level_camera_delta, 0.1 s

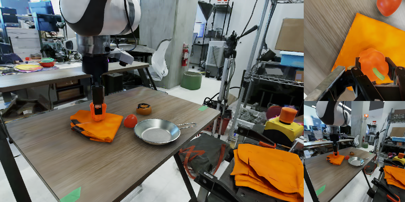R -155 241 513, 1 100 0, 31 0 -95, 45. Camera 300, 2 37 93, 100 -6 0

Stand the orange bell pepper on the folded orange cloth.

R500499498500500500460
